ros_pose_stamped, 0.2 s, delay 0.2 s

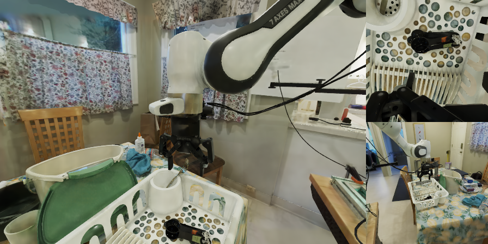R 587 183 233, -6 1 -100, -100 -6 6, 88. Camera 456 522 476, 38 -89 -26, -91 -41 4
pose: {position: {x: 0.5874, y: 0.1834, z: 0.2326}, orientation: {x: 0.729, y: -0.684, z: -0.026, w: 0.015}}
gripper: {position: 0.0882}

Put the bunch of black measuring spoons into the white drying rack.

finished: true
